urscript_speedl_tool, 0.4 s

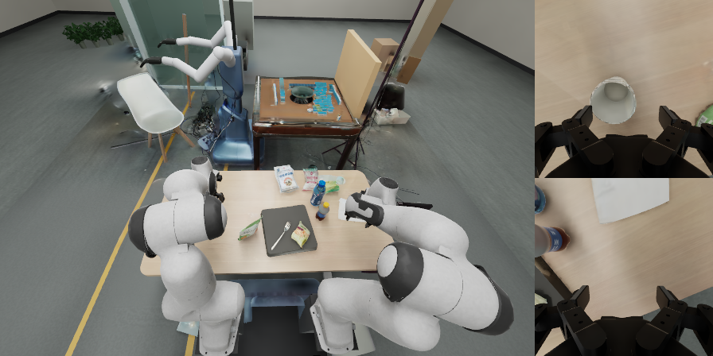R 477 921 470, 0 100 0, 91 0 -41, 85. L -279 962 606, -1 100 -2, 97 0 -26, 85. Camera 1106, 2 78 63, 100 -3 0

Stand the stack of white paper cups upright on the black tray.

speedl(in_tool([0.000, 0.000, 0.000, 0.00, 0.00, 0.00]), a=5) # right
rq_move(0) # right
speedl(in_tool([-0.007, -0.030, 0.011, 0.00, 0.02, -0.02]), a=5) # left
rq_move(0) # left
